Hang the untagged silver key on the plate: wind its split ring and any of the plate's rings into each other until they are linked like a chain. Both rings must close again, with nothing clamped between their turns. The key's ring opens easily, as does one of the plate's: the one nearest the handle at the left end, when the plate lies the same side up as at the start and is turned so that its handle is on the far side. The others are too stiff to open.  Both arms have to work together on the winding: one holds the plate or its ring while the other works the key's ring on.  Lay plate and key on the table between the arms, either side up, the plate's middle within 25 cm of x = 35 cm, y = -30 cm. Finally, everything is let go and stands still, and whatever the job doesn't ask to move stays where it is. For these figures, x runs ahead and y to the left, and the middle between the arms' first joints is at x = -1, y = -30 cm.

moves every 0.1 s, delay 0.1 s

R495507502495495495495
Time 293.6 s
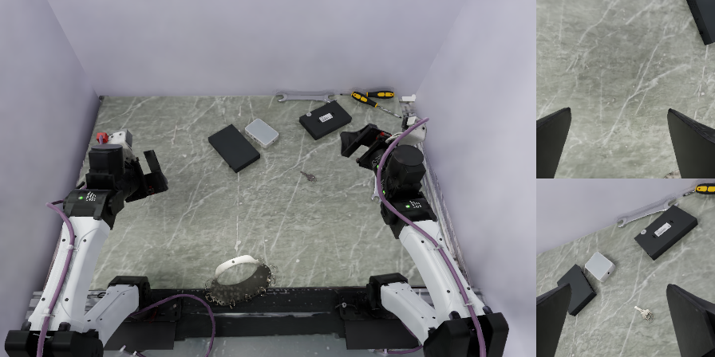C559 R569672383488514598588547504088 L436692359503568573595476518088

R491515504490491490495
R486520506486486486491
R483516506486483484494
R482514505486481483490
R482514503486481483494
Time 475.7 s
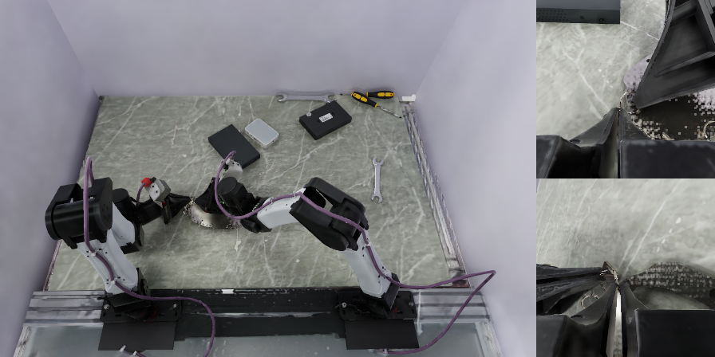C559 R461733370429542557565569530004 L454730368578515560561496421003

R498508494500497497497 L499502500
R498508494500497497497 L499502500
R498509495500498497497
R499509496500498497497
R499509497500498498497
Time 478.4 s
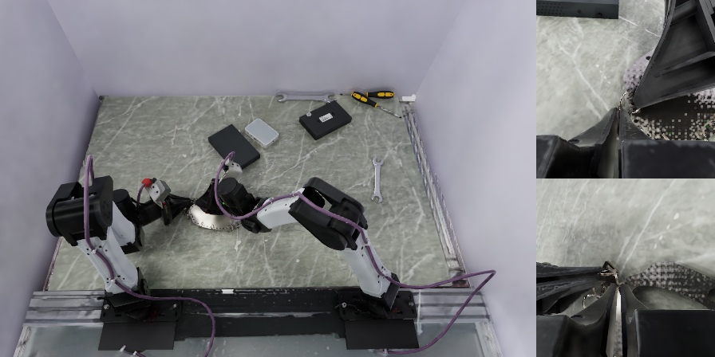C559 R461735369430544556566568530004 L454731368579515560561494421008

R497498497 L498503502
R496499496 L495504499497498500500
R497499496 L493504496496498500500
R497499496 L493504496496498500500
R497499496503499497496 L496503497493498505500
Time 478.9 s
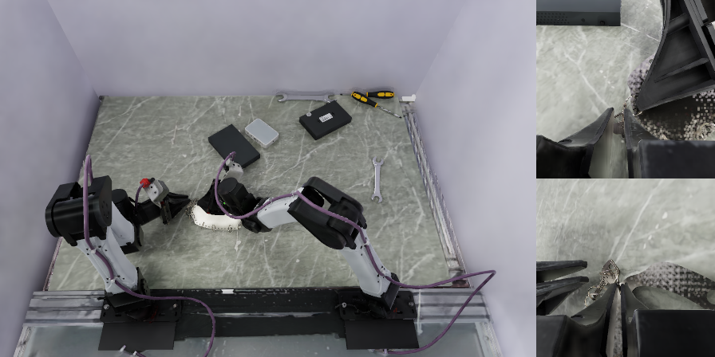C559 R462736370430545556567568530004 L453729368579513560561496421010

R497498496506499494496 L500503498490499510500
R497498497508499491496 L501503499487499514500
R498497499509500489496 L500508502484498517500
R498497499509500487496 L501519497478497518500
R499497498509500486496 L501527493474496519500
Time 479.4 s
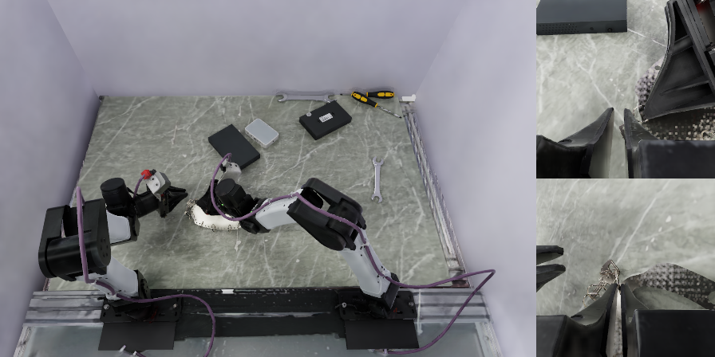C559 R461736370432544558570563534004 L453723370578520560561503421010

R499497498510500486496 L499527491475496520500
R500497498510501486496 L497523492477496521500
R500497498510501486497 L496521492478496522500
R501497498509501486497 L495518492480496523500
R501498499506500489497 L494515492484497518500
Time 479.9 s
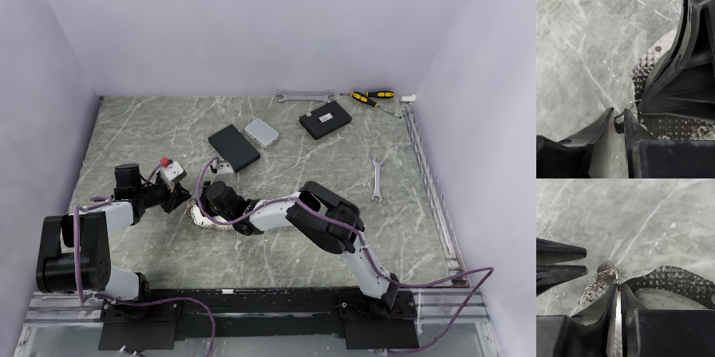C559 R461735370439547564578547541004 L455727371570548553562497421010

R501499499504500493497 L492512491489497514500
R501499499502500496497 L491510491492498509500
R500499498501500497497 L493507493495499507500
R500499498 L495504495497500506500
R500499498 L496502497498500506500
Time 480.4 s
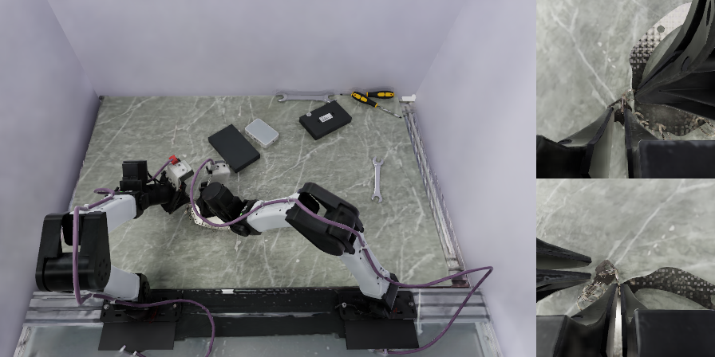C559 R461735370441548565580541543004 L454730370564559549563495423010

R500499498 L497501498498500505500
R500499498 L499499499499500503500
R500499498
R500499498
R500499498
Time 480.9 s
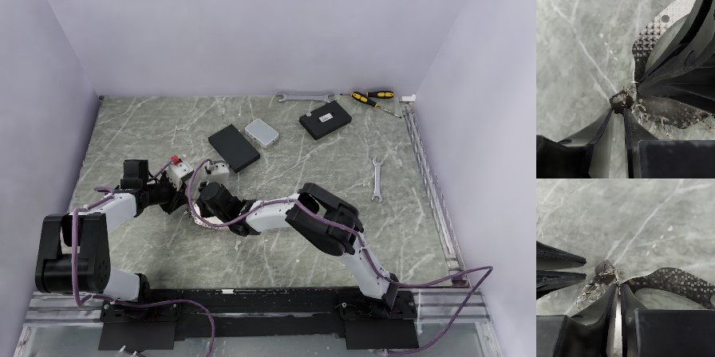C559 R461735370442548566582539543004 L453731369561563548564497423010

R500499498
R500499498
R500499498
R499498497500500499497 L502500501502500501500
R499497497501500499497 L503501501503500502500
R498496497502500498497 L503502502504499503500
R497496497502500498497 L502503502505498504500
R497495496502500498497 L501506501505497504500
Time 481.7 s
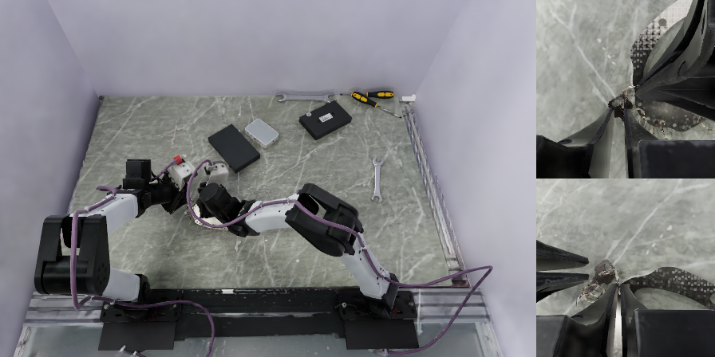C559 R461735370444549567583537542004 L455730370560564549563500422010

R496495496502499498497 L501508499504497504500
R496495497 L499507498502497503500
R496495498 L498506499501497501500
R496495498 L497505499500497500500
R496495498 L498506498
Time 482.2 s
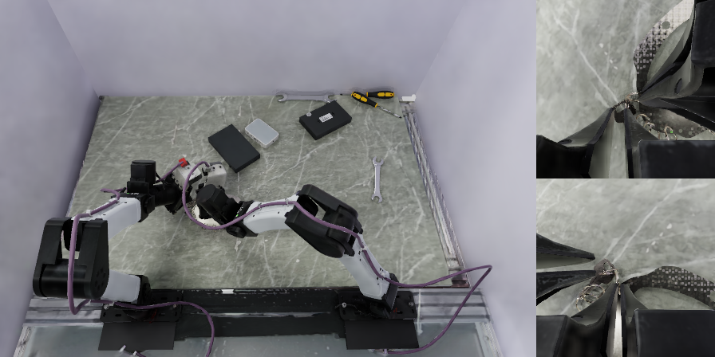C559 R461735370446549568584533542004 L455730370557564552562507422010

R496495498 L498506497
R496495498 L498506497
R496495498 L499503498
R496495498
R496495499
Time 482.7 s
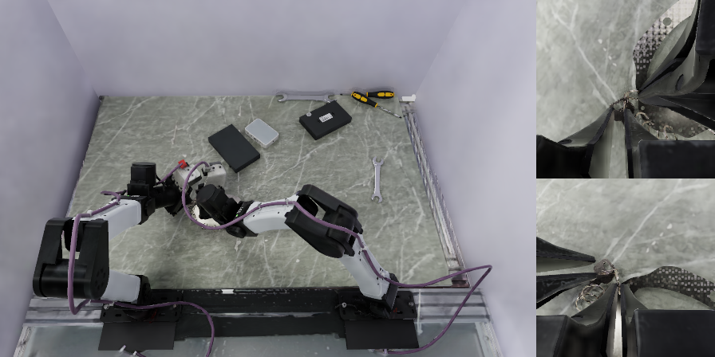C559 R461735370446549568584533543004 L455732369556564552564506423010

R496495499
R497495500
R498495500
R498495501
R498495501
R498496501
R498496501
R498497501
R499497501
R499497501
R499497501
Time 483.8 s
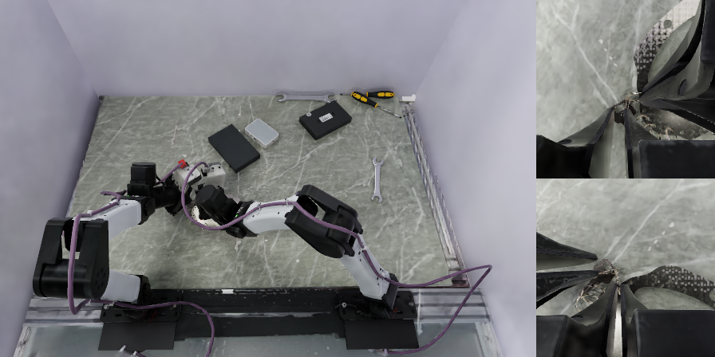C559 R461735369446550568584533543004 L455732369556564553564506424010

R499497501
R499497501
R499497501
R499497501
R499497501
R499497501
R499497501 L499500499501501497500
R499498501 L498500498502502493500
R499496501 L498500497503504489500
R498494500 L499496499505505486500
R498493500 L502494501507507485500
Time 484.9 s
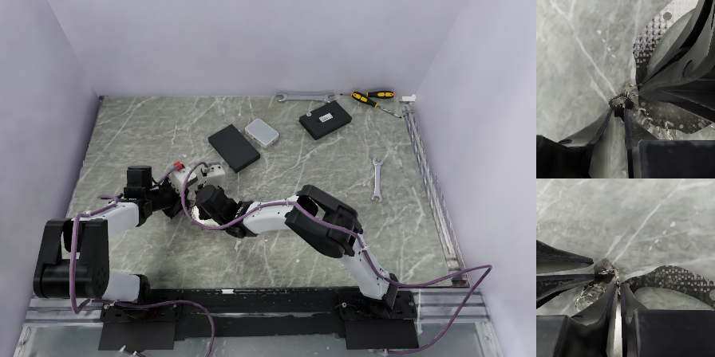C559 R461735369445550567584533543004 L453733368558562553566503425010

R497493499 L505495501507509485500
R496492499 L506496501506508488500
R495492499 L507495501505507492500
R495492500 L508494501505506495500
R495492500 L507496501504505497500
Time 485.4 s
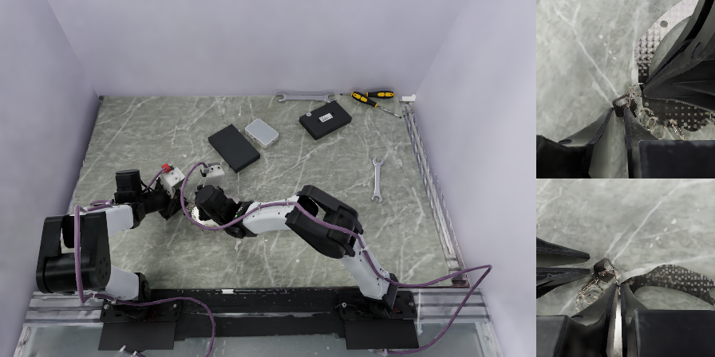C559 R461735368446551567584532544004 L452732368567552553564498423010

R496492501 L505497501503504497500
R496492501 L504498500502504498500
R496492502 L504499500501503498500
R496492502
R496492503
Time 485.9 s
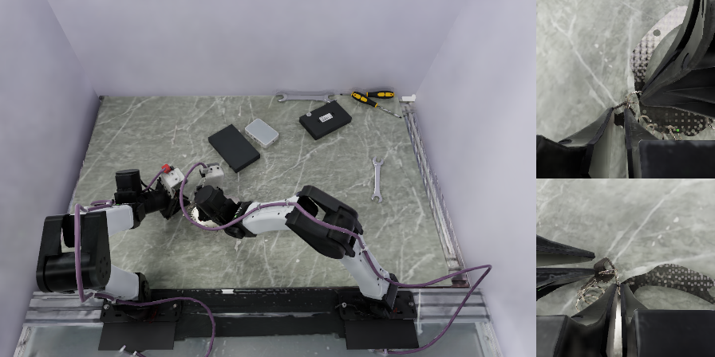C559 R461735368446551566584532544004 L454731368570549552561498420010

R497492503501501503497
R497492503501501503497
R497492503502501503497
R497492503502501503497
R497493503502501503497
R497493503502501502497
R497493503502501502497
R497493503502501502497
R497493503
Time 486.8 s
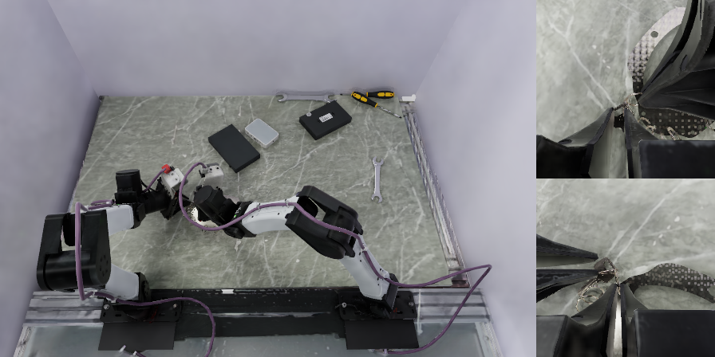C559 R460735367446551567584532544004 L454731368571548552560498420010

R498494503
R498496502
R499498501
hold
hold
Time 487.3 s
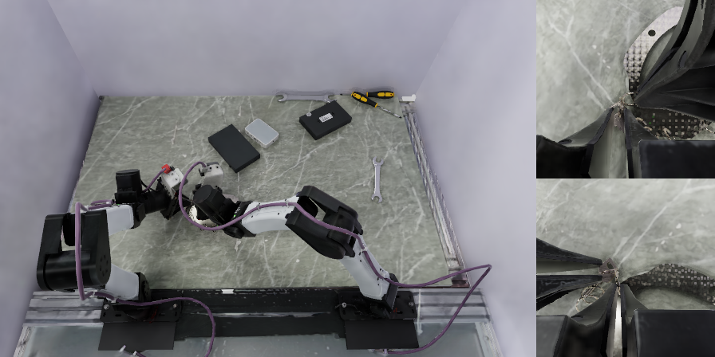C559 R460733368446550568584533543004 L454731368571548552560498420010

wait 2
L499501501500500503500
L499502501500501507500
L499503500500501510500
L499504500500501512500
L501503499500502509500
L501500499501501507500
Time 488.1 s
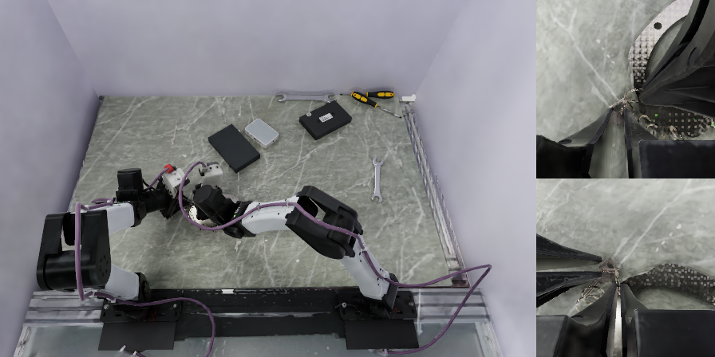C559 R460733368446549568584533543004 L453733368567553551560501420010

L500497500501501504500
L501496500502501503500
L502496500502501502500
L502495500502501502500
L502496500
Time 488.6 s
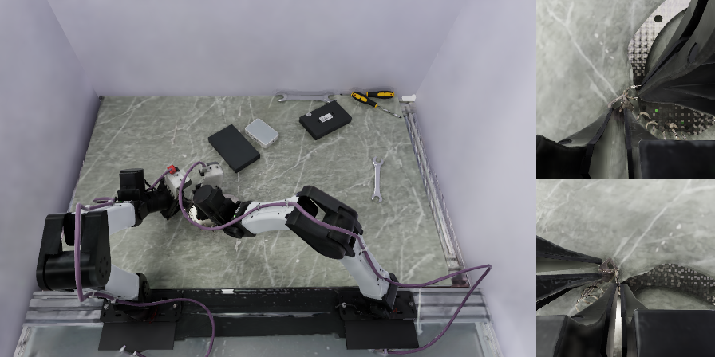C559 R460733368446549568584533543004 L453733368566555551560503420010

L501498500
hold
hold
hold
hold
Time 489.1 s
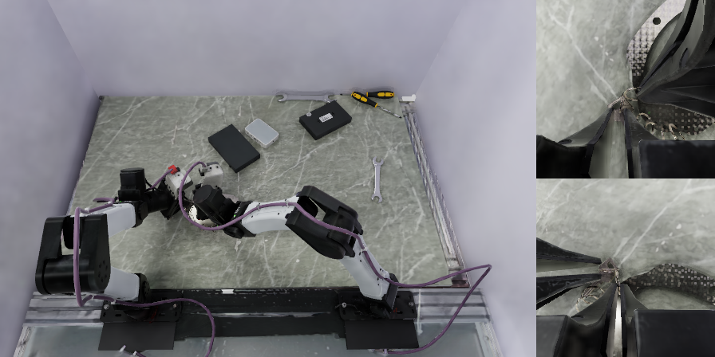C559 R460733368446549568584533543004 L453732368565556552559505420010

L501501500500505500500
L502502500499510501500
L503503500498514501500
L504506496497517500500
L505507492496513498500
L505507489496509497500
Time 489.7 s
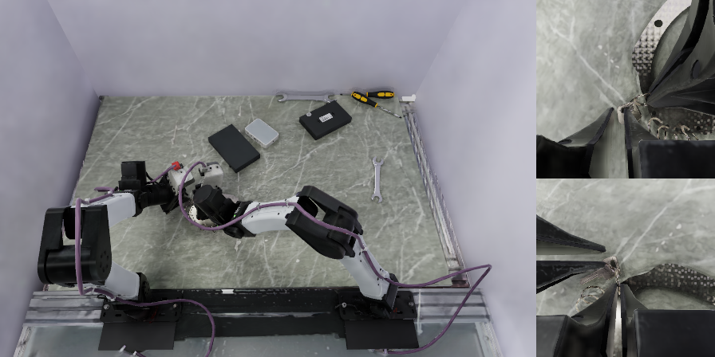C559 R460733368446549568584533543004 L454732371567558546551508415010

L504505489497505496500
L503503492497503496500
L502503493498502496500
L502502494497502496496
L501502495498501496500
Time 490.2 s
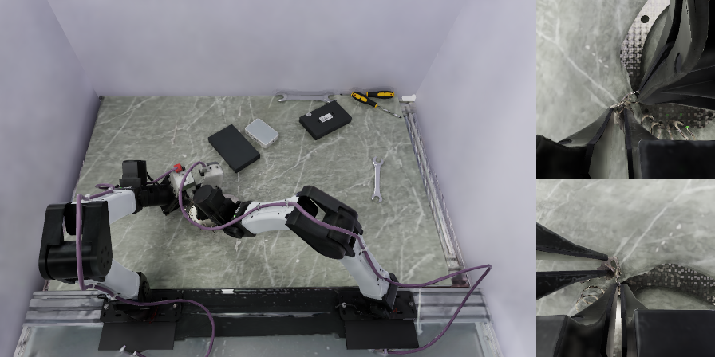C559 R460733368446549568584533543004 L454733369570558540545508411010

L501502496498501497500
L501501498
L501501498
hold
L500501499499499500496
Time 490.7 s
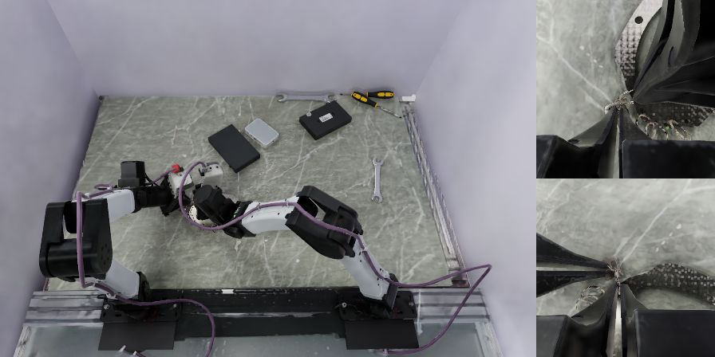C559 R460733368446549568584533543004 L455733368573557539544505410004

hold
hold
hold
hold
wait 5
L498500499
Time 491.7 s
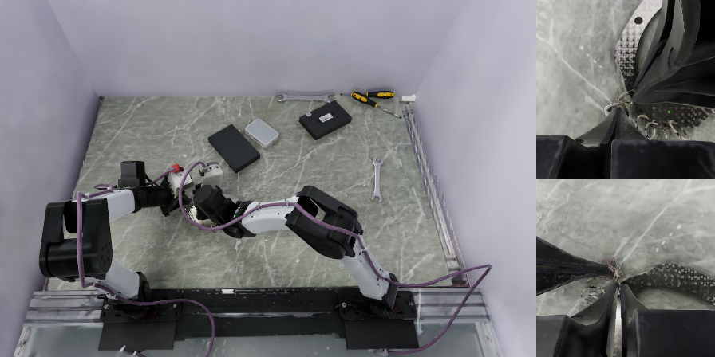C559 R460733368446549568584533543004 L455733368573557539544504410000

L496498498
L493496496500500501514
L491493495500500501508
L492493497499506501508
L495492501498512501500
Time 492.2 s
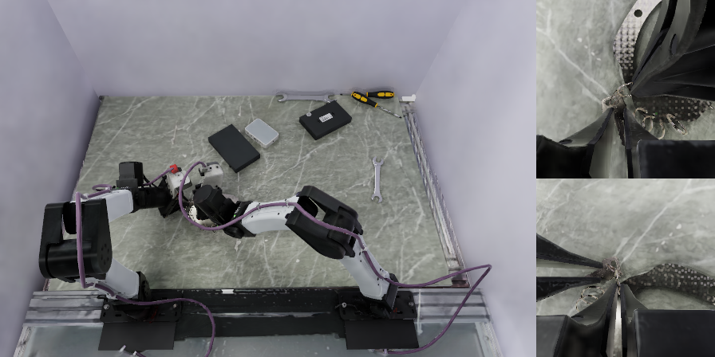C559 R460733368446549568584533543004 L453733367572558538546501411009

L498492505497517500500
L500494505495520499500
L502498498493521498500
L503497495492522498500
L503496494492522497500
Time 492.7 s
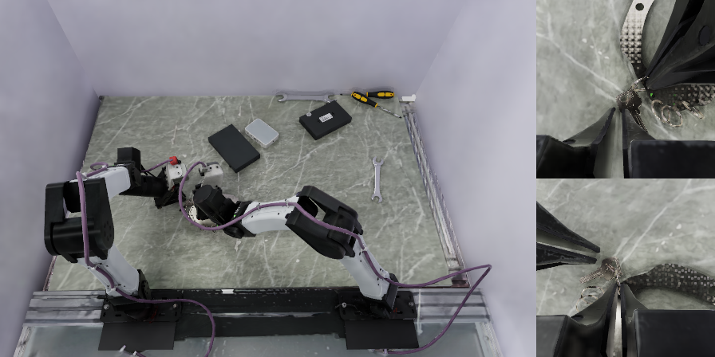C559 R460733368446549568584533543004 L451733371576561522531497405007

L503495493492522497500
L503494491491522496505
L503494490491521496505
L505494489493516496500
L506496487495511497500
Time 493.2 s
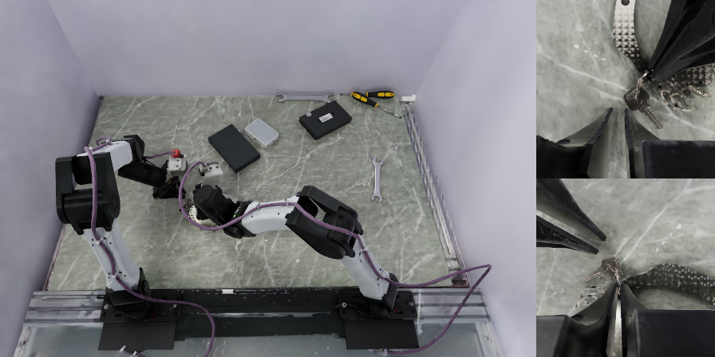C559 R460733368446549568584533543004 L451733373579562500508489401012

L507496486496507498500
L507497490497504498500
L506498493498503499500
L506498494498503499500
L506498494498503499500
